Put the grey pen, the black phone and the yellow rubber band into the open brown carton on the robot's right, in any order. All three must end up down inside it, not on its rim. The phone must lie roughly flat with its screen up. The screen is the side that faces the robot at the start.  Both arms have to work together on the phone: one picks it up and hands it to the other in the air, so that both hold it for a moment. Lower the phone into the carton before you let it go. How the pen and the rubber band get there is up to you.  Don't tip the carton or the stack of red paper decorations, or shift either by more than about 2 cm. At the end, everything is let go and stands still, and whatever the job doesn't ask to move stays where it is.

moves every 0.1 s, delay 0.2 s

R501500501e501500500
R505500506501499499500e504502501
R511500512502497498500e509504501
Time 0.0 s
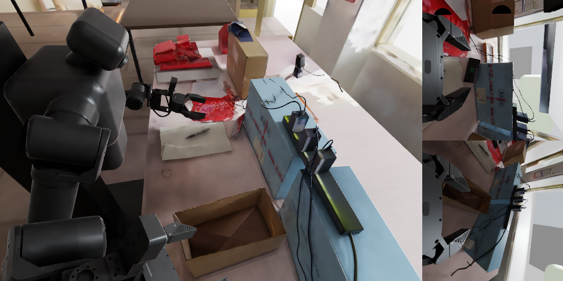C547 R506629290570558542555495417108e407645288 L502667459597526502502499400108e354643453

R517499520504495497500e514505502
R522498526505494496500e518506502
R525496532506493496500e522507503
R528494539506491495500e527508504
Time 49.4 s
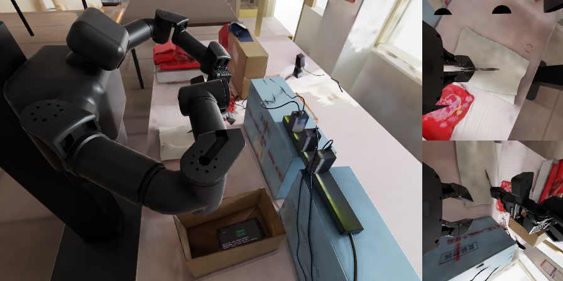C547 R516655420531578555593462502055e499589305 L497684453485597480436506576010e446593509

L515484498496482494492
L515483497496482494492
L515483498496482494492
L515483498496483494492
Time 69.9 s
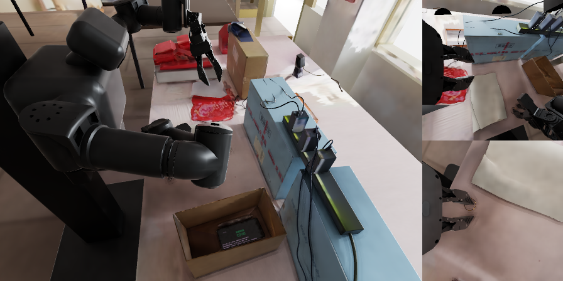C547 R458699386500600499558499418036e502596325 L506633460536589472407537498043e412587520

R501502500
R500503500
R499503500
R499503499
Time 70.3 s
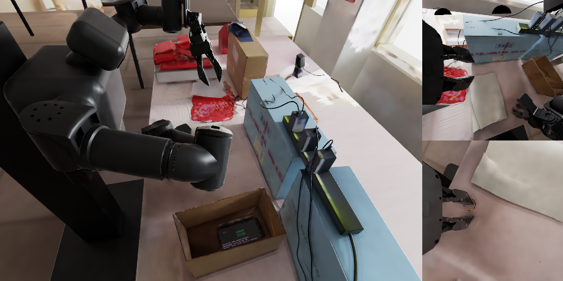C547 R458700386500600499557500418036e501597325 L506633460536589472407537498043e412587520

R500500500
hold
R500499500
hold
R500500500500500500464
R500500500500500500464
R500500500500500500473
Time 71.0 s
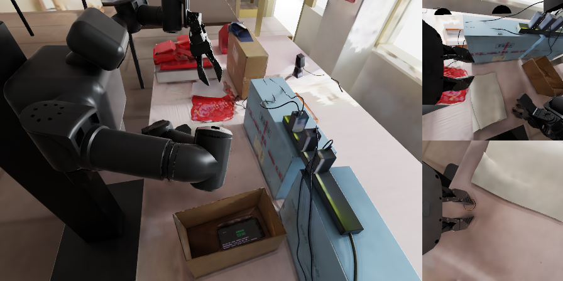C547 R458699386500600499557499418019e501597325 L506633460536589472407537498043e412587520

R500499500500500500491
R500498499500500500495
R500498499500500500495
R501499500500500500495
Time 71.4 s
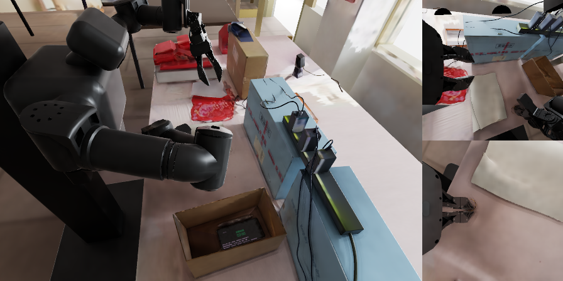C547 R458699386500600499557499418006e501597325 L506633460536589472407537498043e412587520

R501492500
R501485500
R506473498
R511464495
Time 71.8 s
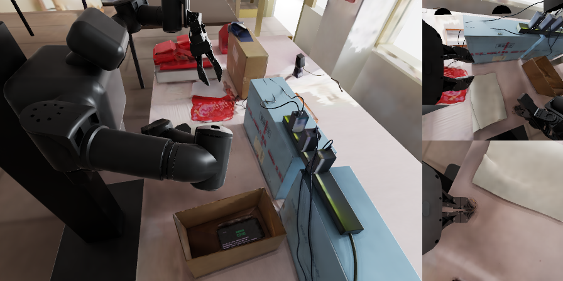C547 R458697386500600499557499418006e502594323 L506633460536589472407537498043e412587520

R518459494
R521458492
R521466493
R519475495
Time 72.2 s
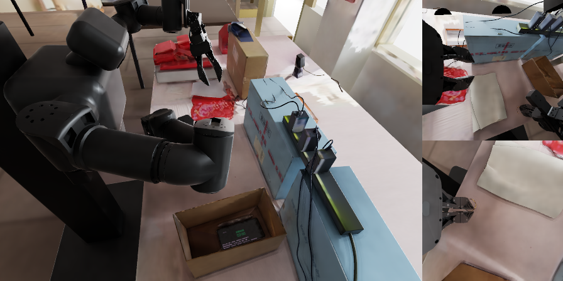C547 R462682382499600498558499418006e501586316 L506633460536589472407537498043e412587520

R511487497
R506495499
hold
hold
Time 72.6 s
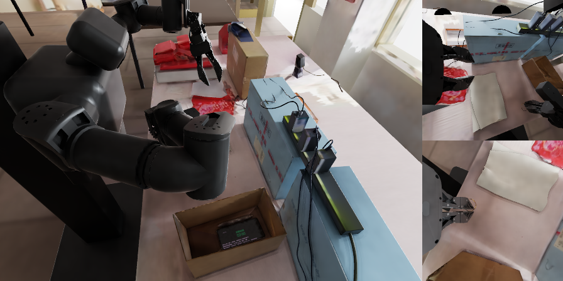C547 R467676381500600499558500418006e500580310 L506633460536589472407537498043e412587520

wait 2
R501498501501500500495e499501497
R503496504503500501495e498504490
R507492507506500502495e495507481
R512489508508500503495e491511472
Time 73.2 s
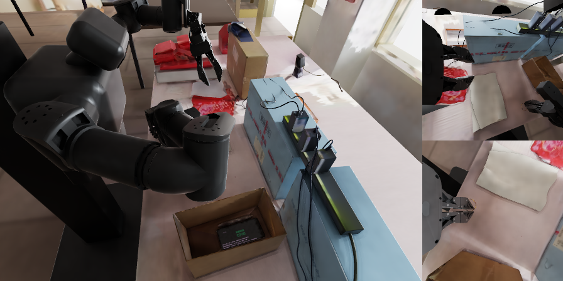C547 R468675381500600501558501418006e499580307 L506633460536589472407537498043e412587520

R519486506510501502495e487514465
R526484501511502501495e482515459
R532483492510503501495e476515454
R537483481509503499495e470514453
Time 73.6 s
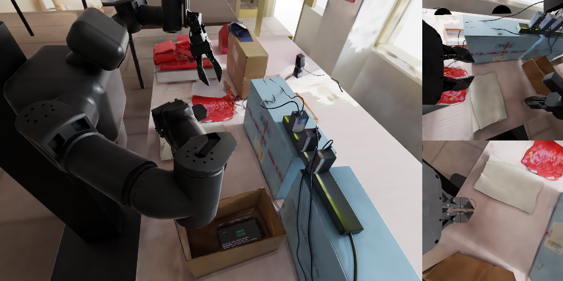C547 R476668382497599515558514420006e492585292 L506633460536589472407537498043e412587520

R541485469507504497495e464512452
R541487455505505496495e458508453
R539489443502505496495e454504456
R534491431499505495495e451500460
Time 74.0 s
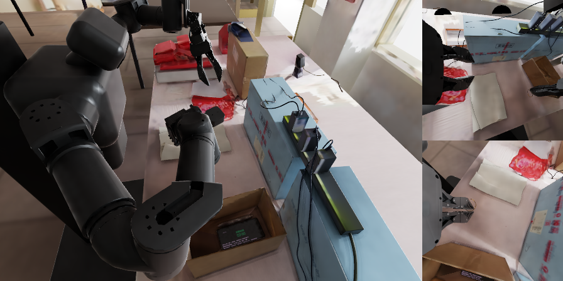C547 R490663371501597524556519419006e479588276 L506633460536589472407537498043e412587520

R528492425496505495495e450495466
R519492422494505496495e452492472
R512491424493505496495e455490478
R505491429492505497495e460489483
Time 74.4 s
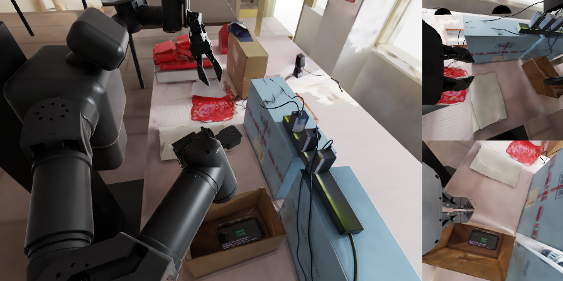C547 R501659341508598519553512416006e461587262 L506633460536589472407537498043e412587520

R501491441492504498495e468490489
R500492456494503498495e477490493
R498496474496501500495e486493496
R499499488e495497499
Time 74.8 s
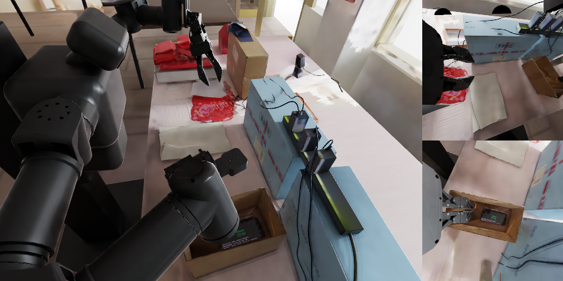C547 R502655317513599508549501413006e448584257 L506633460536589472407537498043e412587520

R499501498
hold
hold
hold
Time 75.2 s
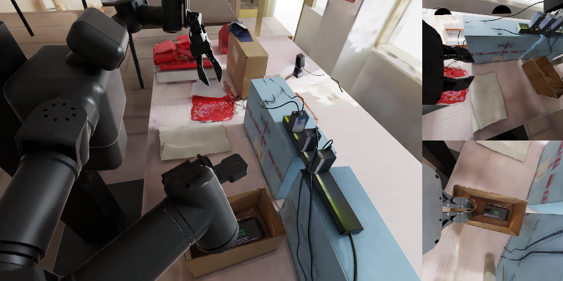C547 R501655314512599506549500413006e446582256 L506633460536589472407537498043e412587520

R499507500
R500513500
R498516499
R498515500
R498511500
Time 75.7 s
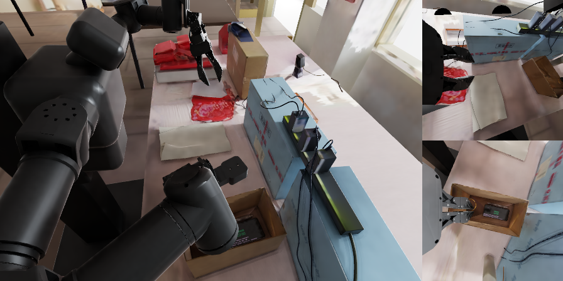C547 R502659314513599507549500413006e446583256 L506633460536589472407537498043e412587520

R498512500
R498514500
R498516500
R498516500
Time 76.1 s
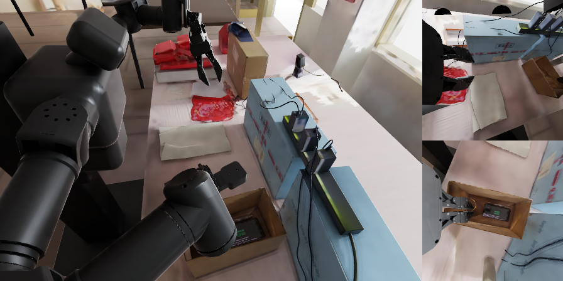C547 R502664314513599506549499413006e445583256 L506633460536589472407537498043e412587520

R498516500
R497516500
R497516501
R497511501
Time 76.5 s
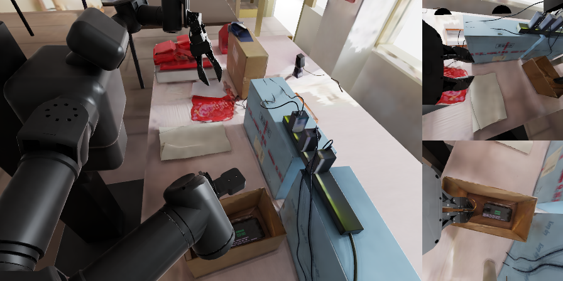C547 R502670314513599506549499413006e445584256 L506633460536589472407537498043e412587520

R498511501
R499513501
R498516501
R498516501
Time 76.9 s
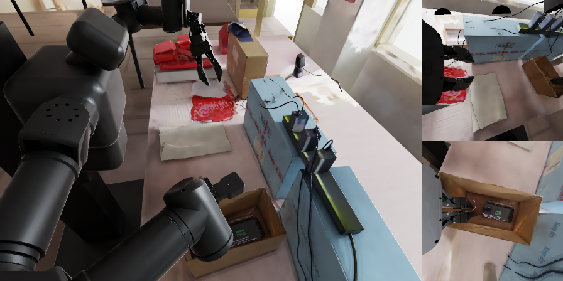C547 R502674314513599506549499413006e446584256 L506633460536589472407537498043e412587520

R497516501
R497516501
R497517501
R498511501
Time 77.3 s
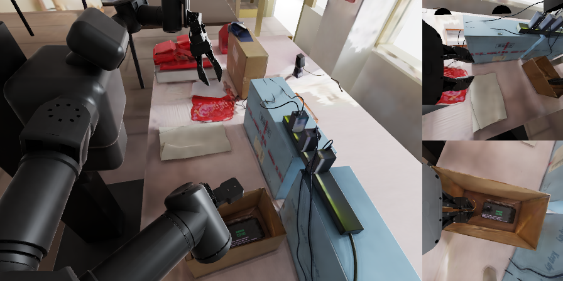C547 R502680314513599506549499413006e447585256 L506633460536589472407537498043e412587520

R498511500
R499514500
R497516500
R497516500
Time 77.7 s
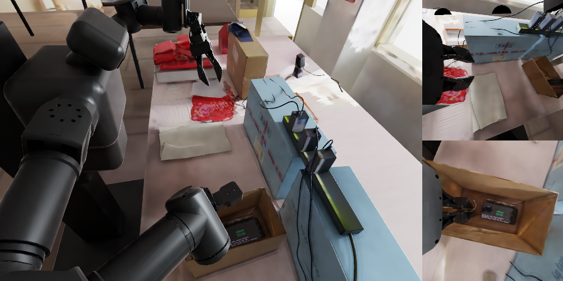C547 R502686314513599506549499413006e448586257 L506633460536589472407537498043e412587520

R498516500
R498517501
R498517501
R498511500
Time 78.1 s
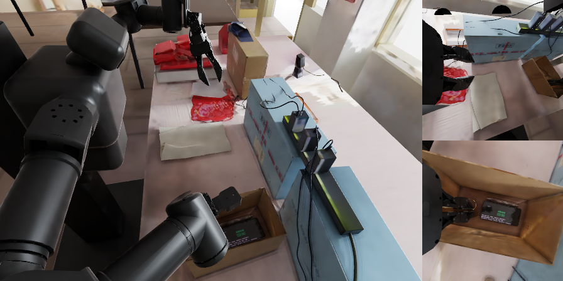C547 R502691314513599506549499413006e449588257 L506633460536589472407537498043e412587520

R498505500500500500523
R499502500500500500523
R498501500500500501519
R498501500500500501508
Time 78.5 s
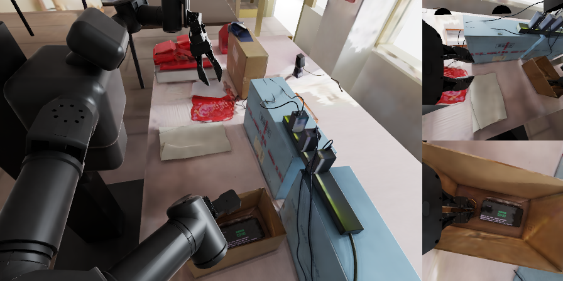C547 R502694314513599506549499413021e450588257 L506633460536589472407537498043e412587520

hold
hold
hold
hold
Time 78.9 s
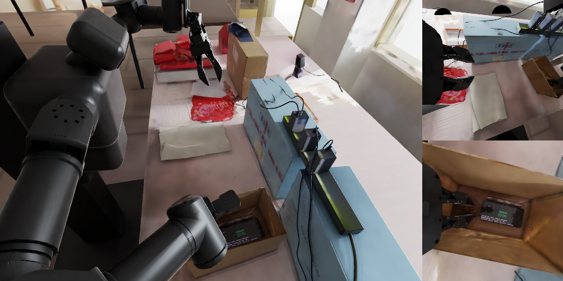C547 R501694314512599506549500413028e449588257 L506633460536589472407537498043e412587520

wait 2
R500488499
R500477499
R505461499
R505453500
R507449500
R506450500
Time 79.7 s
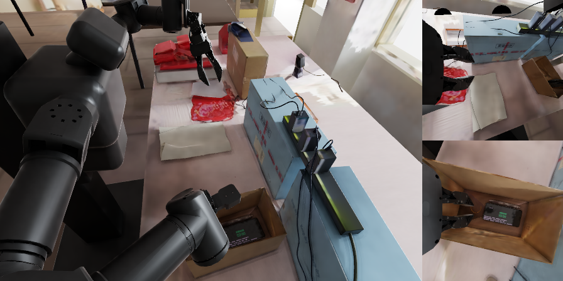C547 R500681314510599506549501413028e447586256 L506633460536589472407537498043e412587520

R506450500500500497540
R506450499500500497540
R506469499500501498540
R506489499500501498535
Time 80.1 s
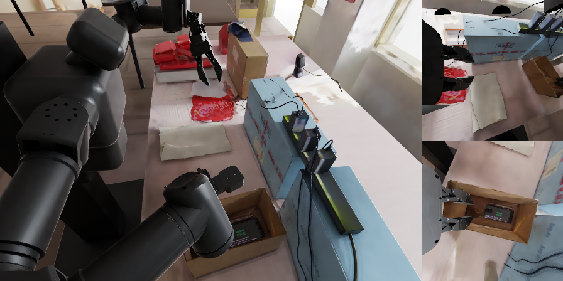C547 R500662314511599506549500413055e445583256 L506633460536589472407537498043e412587520

R502498499500500499524
R502499500500500499514
R501499500500500500505
hold
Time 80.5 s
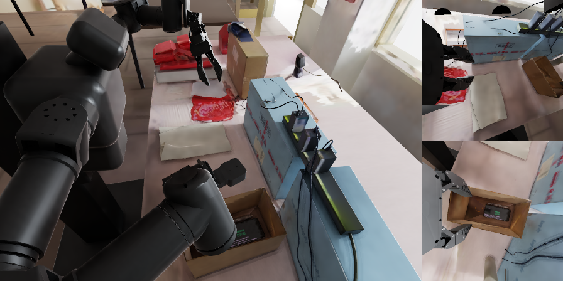C547 R501659314512599506549500413090e445583256 L506633460536589472407537498043e412587520

hold
hold
hold
hold
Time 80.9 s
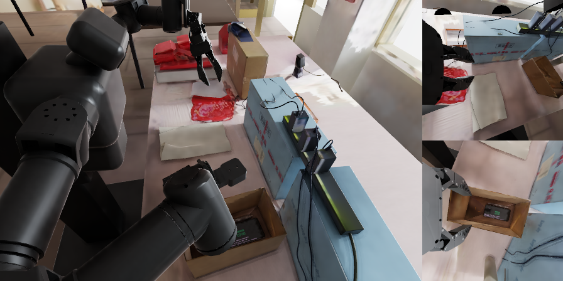C547 R501659314512599506548500413090e445583256 L506633460536589472407537498043e412587520

hold
hold
hold
hold
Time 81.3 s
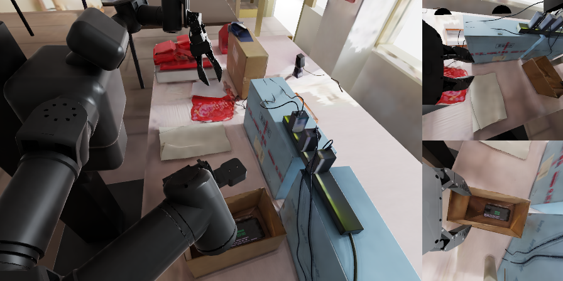C547 R501659314512599506549500413090e445583256 L506633460536589472407537498043e412587520

hold
hold
hold
hold
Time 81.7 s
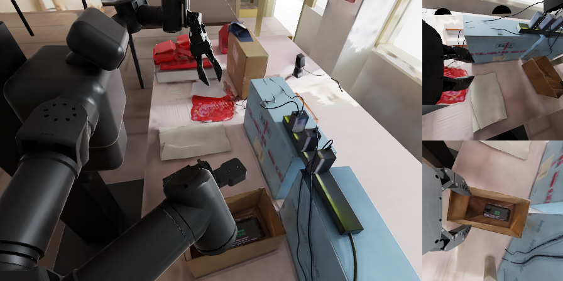C547 R501659314512599506549500413090e445583256 L506633460536589472407537498043e412587520

hold
hold
hold
hold
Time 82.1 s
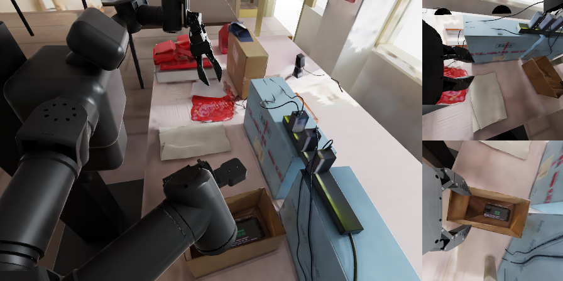C547 R501659314512599506549500413090e445583256 L506633460536589472407537498043e412587520

done
